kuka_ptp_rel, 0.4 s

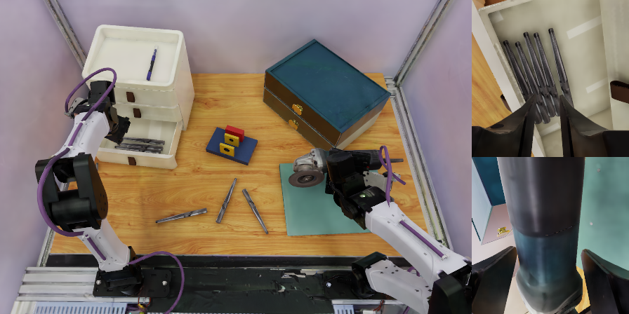R joints 24 59 31 -17 35 107, 307 -245 143, 77 -28 -57, -59 -1 -80, 71. L joints 9 101 77 -36 -15 -58, 417 386 119, 42 33 -85, 88 -37 29, 21. Camera -158 15 971, 50 2 -86, 1 -100 -1

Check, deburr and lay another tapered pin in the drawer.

R: PTP_REL {A1 -0.20, A2 -0.24, A3 -0.19, A4 0.24, A5 -0.32, A6 0.01}
R: GRIP(29.6)
L: PTP_REL {A1 6.02, A2 -0.92, A3 1.44, A4 -2.81, A5 7.42, A6 21.12}
L: GRIP(21.2)
